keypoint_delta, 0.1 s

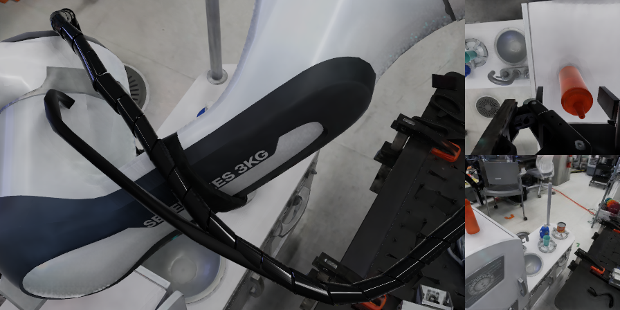R -202 648 226, 1 100 0, -56 1 -83, 70. Camera 1103, 0 88 47, 100 0 0

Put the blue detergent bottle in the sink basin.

R505455506509501516490500484
